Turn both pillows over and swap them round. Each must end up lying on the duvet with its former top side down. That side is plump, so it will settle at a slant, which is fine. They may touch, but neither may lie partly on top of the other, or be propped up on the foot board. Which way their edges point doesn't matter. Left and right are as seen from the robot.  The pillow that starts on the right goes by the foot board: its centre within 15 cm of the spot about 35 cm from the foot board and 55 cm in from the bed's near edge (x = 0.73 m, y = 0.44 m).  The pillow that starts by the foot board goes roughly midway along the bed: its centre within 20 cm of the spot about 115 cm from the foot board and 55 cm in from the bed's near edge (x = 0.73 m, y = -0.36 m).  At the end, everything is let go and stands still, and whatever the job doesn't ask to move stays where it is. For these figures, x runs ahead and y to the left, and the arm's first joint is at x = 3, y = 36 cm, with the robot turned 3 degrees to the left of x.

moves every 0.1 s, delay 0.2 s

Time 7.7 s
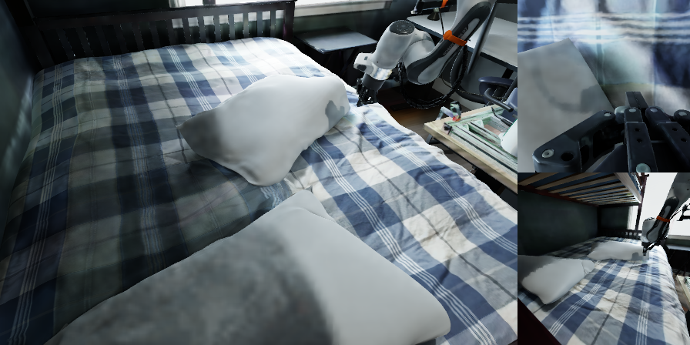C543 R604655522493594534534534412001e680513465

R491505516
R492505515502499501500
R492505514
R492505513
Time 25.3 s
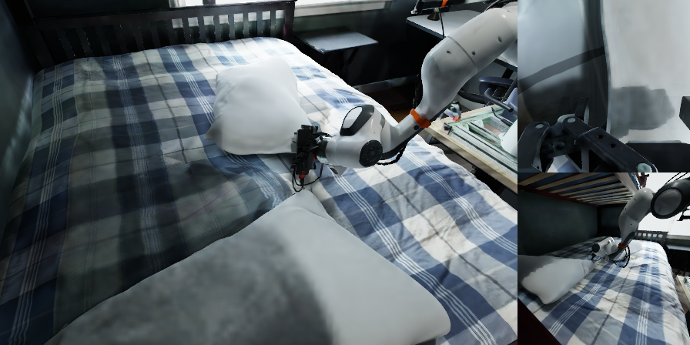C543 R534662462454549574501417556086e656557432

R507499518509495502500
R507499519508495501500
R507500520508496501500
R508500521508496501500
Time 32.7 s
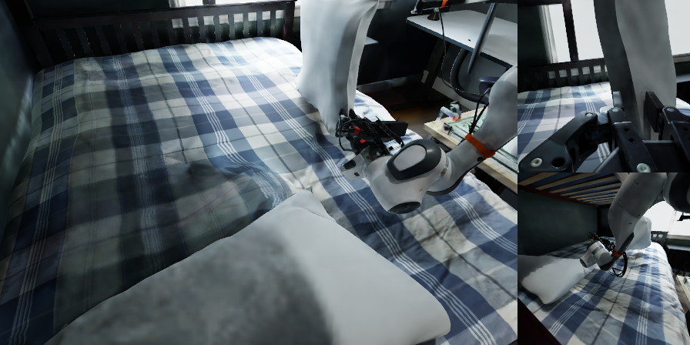C543 R569619448478484596596512524027e673552404

R522473465505501510490
R524473465505501511490
R522473470505501510490
R526473469505501511490
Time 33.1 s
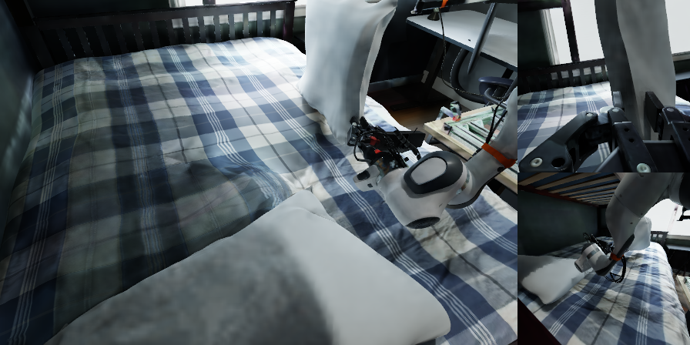C543 R575618437478484596596515525027e677552400

R530474469505501512490
R528474474505501512490
R532474474504501513490
R535474474504501514490
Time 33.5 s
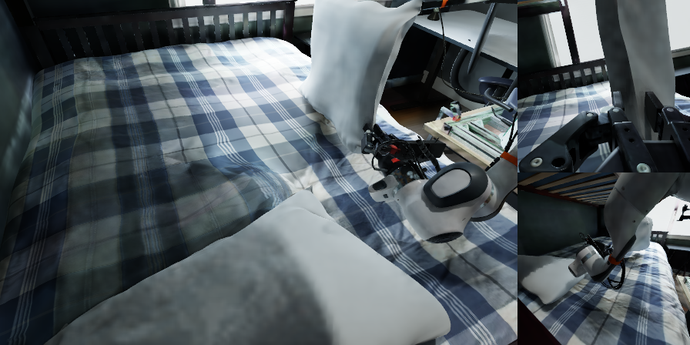C543 R582618427478484596595520525026e681551396

R532474478504501513490
R535474478504502515490
R538475478503502517490
R529475485503502514490
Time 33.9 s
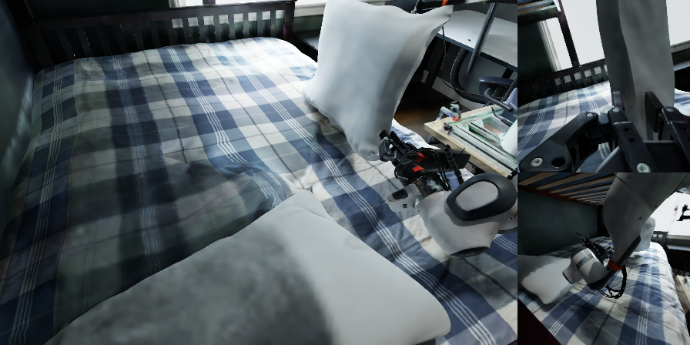C543 R591618419478484596593528526026e685550393

R529476488502503517490
R529477490501504520490
R529480494500506524490
R529482497499507527490
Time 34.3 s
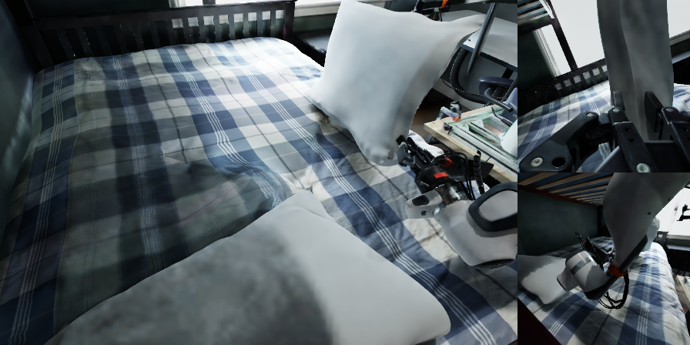C543 R601618413481485597588541523026e689549391

R526486499499508528490
R523488500499508529490
R518491501499508530490
R514493502500508530490
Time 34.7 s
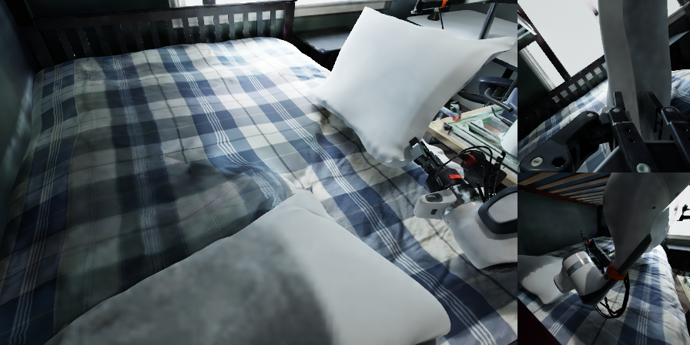C543 R608620412488489599579559516025e691548390

R511498502501507530490
R508503502501507529490
R506511502502505527490
R503518502502504525490
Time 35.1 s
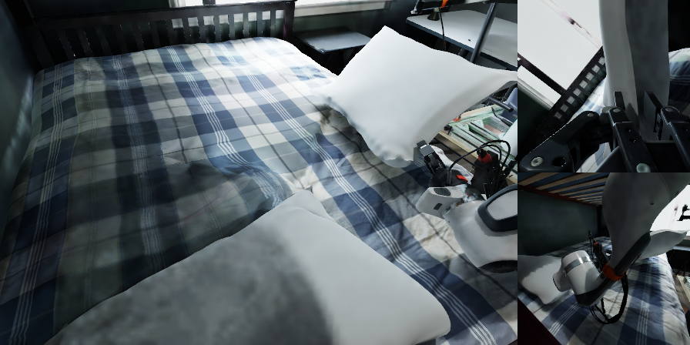C543 R615624413498496600559581505025e691549390

R499523502502502523490
R496523502502501520490
R494519503503501517490
R492509503504501513490
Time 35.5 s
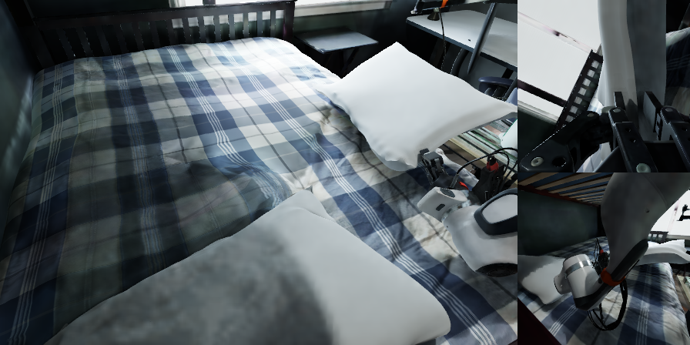C543 R618631413501500600543590500025e691551389

R491505503504501511490
R490503503504501510490
R490503503504500509490
R491502503504500509490
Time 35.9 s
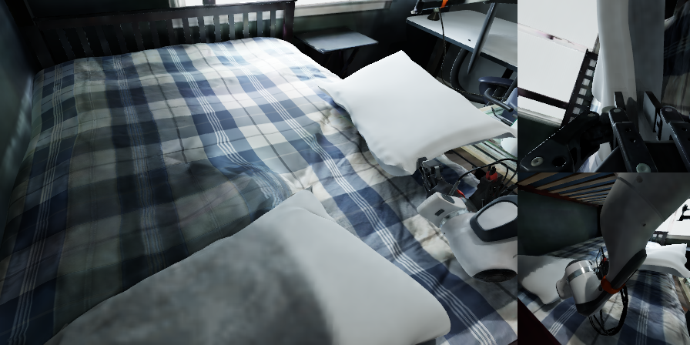C543 R618638413501502600533594498024e690554388

R492502503504500508490
R492501503505501508490
R492500504505501508490
R491500504505501507490
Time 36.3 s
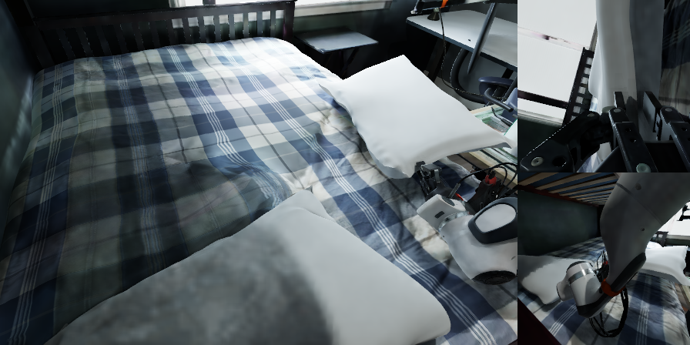C543 R618642413500504600528596496024e690556388

R491497504505501506490
R491494504505501505490
R491492504505501504490
R491491504505501504490
